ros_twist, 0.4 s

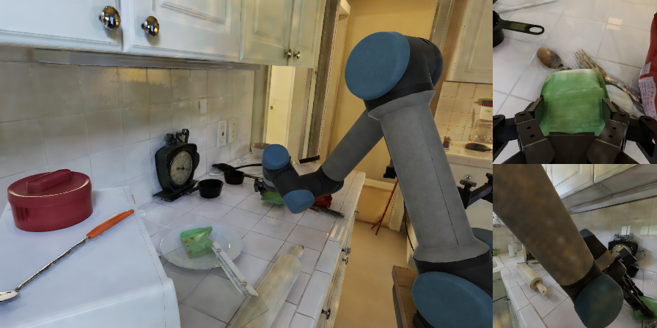R 374 -501 34, -12 -70 -70, -99 17 0, 67. Camera 511 505 469, -3 -95 -31, -100 1 6

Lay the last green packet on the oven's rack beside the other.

twist: {linear: {x: 0.023, y: 0.070, z: 0.162}, angular: {x: 0.00, y: 0.00, z: 0.43}}
gripper: {position: 0.027}
